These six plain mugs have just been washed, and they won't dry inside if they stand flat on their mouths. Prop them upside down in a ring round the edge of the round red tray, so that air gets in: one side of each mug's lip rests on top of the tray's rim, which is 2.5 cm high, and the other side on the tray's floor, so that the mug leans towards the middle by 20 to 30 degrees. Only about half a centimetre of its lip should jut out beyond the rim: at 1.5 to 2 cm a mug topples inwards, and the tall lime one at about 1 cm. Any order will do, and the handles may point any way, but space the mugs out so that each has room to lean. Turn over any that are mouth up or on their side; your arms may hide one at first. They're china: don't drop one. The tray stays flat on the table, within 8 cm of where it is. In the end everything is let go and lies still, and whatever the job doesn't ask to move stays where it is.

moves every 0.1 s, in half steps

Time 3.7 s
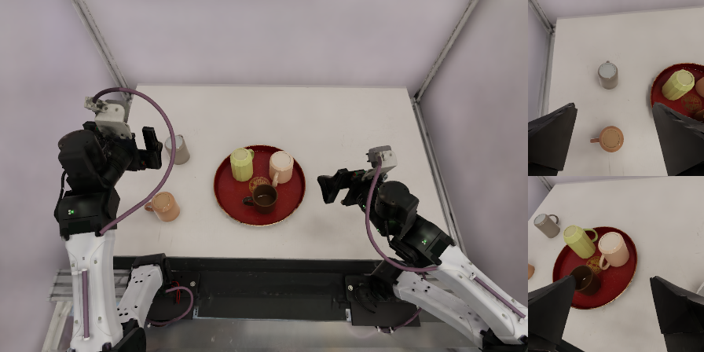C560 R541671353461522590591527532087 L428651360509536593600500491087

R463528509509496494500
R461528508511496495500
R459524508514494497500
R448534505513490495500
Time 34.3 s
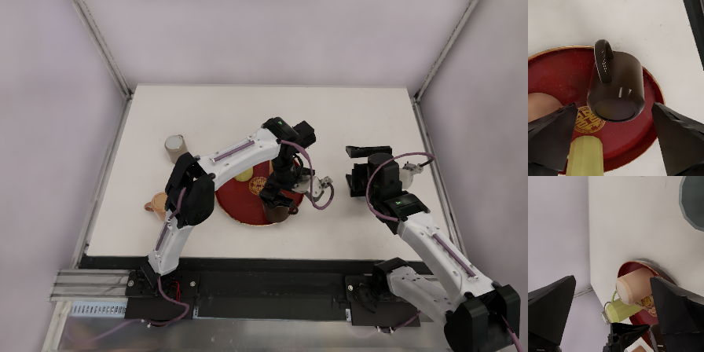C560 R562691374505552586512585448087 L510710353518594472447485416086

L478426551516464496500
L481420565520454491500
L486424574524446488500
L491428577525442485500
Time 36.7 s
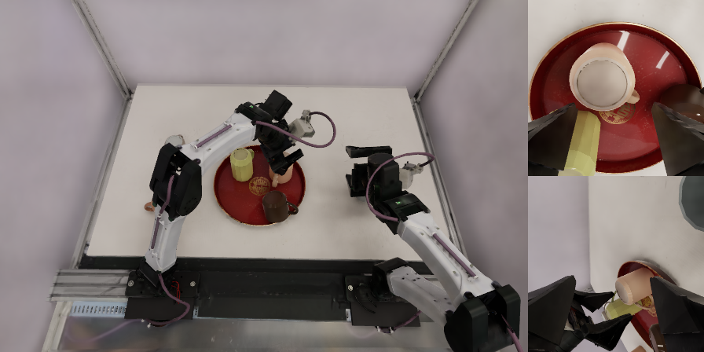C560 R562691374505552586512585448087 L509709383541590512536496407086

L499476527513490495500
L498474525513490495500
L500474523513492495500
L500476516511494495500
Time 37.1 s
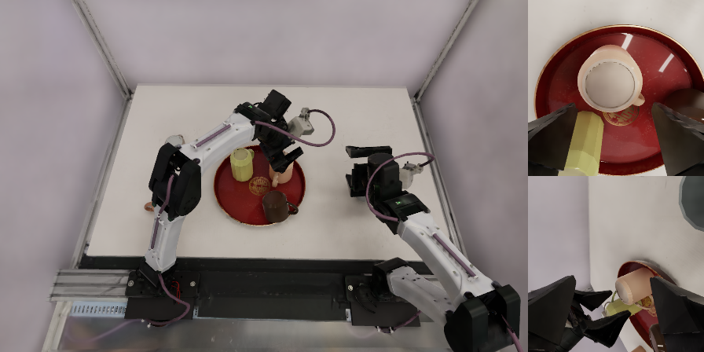C560 R562691374505552586512585448087 L509708385541590516540498408086

L501478510507496496500
L501484504
L500496500
hold
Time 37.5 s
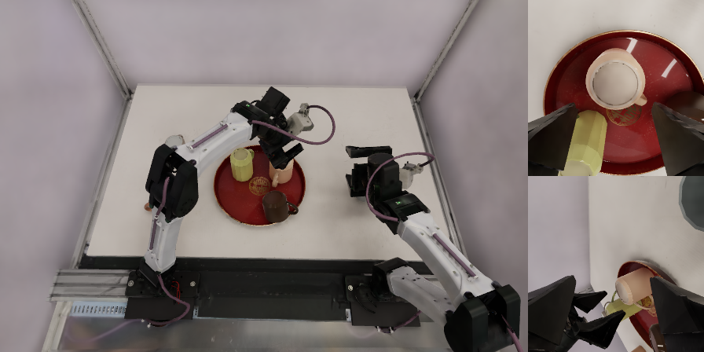C560 R562691374505552586512585448087 L509706386543588520541500409086

L500504498
L500504498
L500504498
L500504498
L500504498
L500504498
L500504498
hold
L500504498
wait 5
L509528502
L514552505
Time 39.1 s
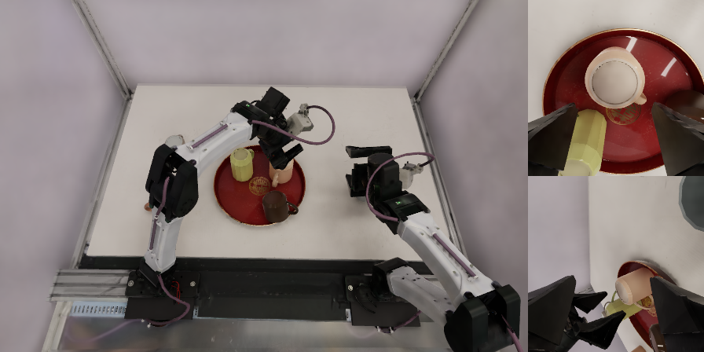C560 R562691374505552586512585448087 L509706386542589519541500409086

L520568505
L521582503500500502500
L525584502
L524578506
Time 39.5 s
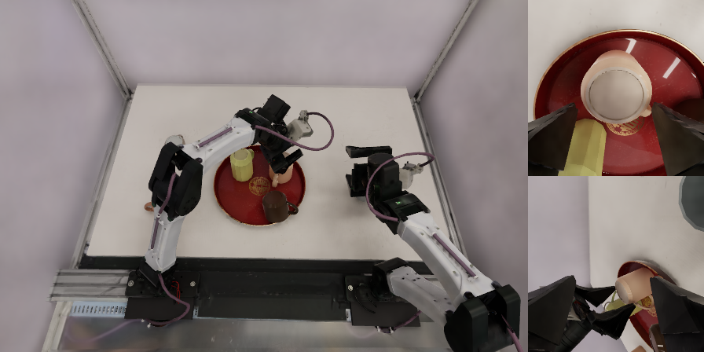C560 R562691374505552586512585448087 L510714387542589519541500409086

L524564506
L524556504
L519544501
L516536498
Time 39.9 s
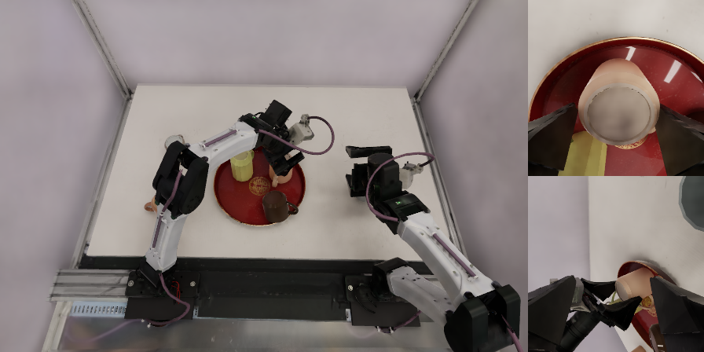C560 R562691374505552586512585448087 L512719389543588520542500409086

L512530497500500502470
L511528493500500502470
L509530494499500504478
L509530494499500502483
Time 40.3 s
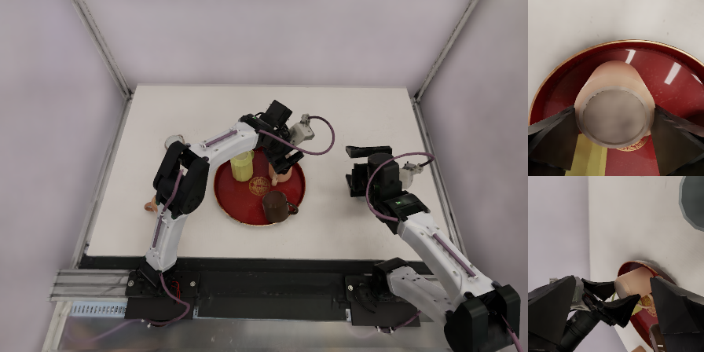C560 R562691374505552586512585448087 L512719389543588520542500409074

L507528494499500502483
L506528492499502504483
L506502492500502502490
L504476493
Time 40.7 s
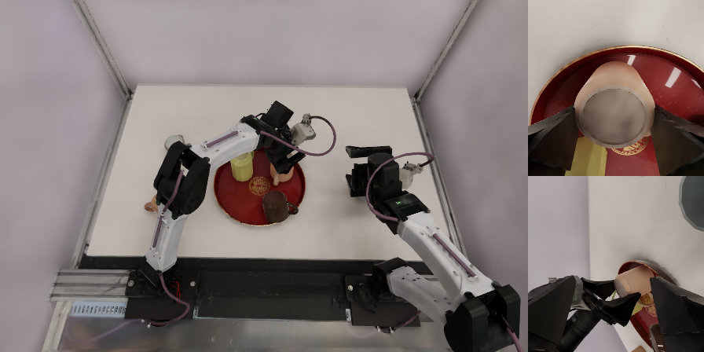C560 R562691374505552586512585448087 L513719389544587522542502409074

L502452493500502502490
L502426493
L496388474494506501490
L491348463488510501490
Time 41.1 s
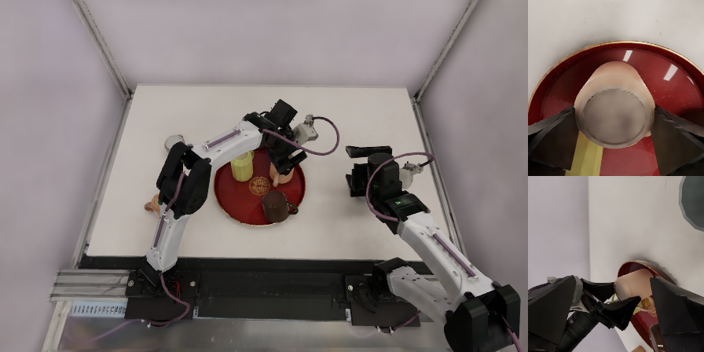C560 R562691374505552586512585448087 L513716387540590518541500409074

L491358471493510496490
L468366456487512499490
L438390435477514506490
L415400418472514511490
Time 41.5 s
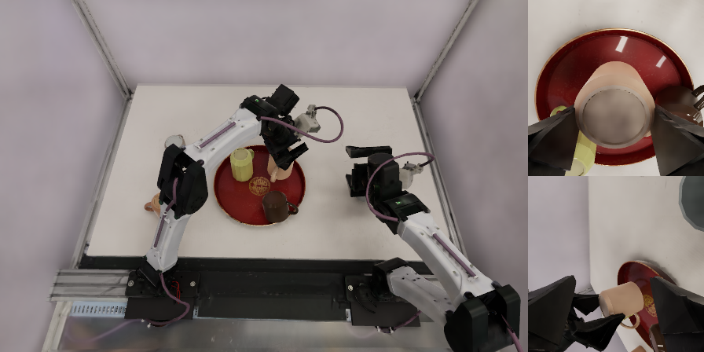C560 R562691374505552586512585448087 L511703382537592511538496408074

L414398421475516506490
L408414420475514506490
L419416432480512503490
L420412429483512498490
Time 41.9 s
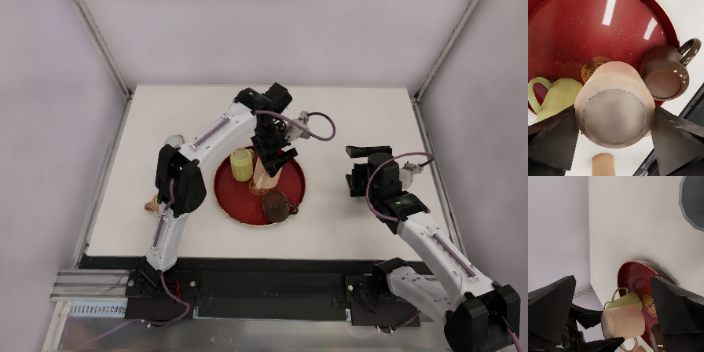C560 R562691374505552586512585448087 L501701374528596496534486407074

L419414424484512494490
L412420415482512494490
L423426425484510494490
L436454434487508491490
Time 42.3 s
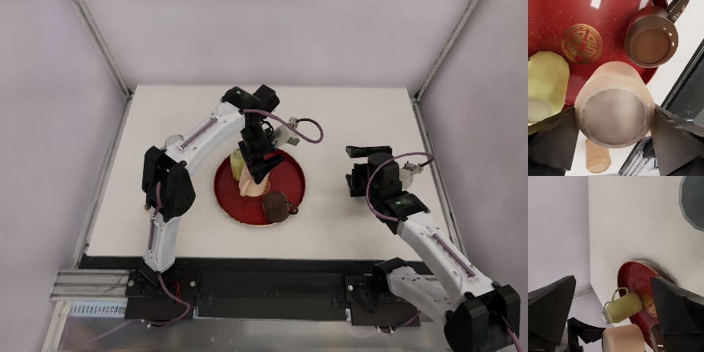C560 R562691374505552586512585448087 L491698367525596487531480407074

L445482438489508488490
L453508438491508488490
L467510453497506486490
L485502473504504483490
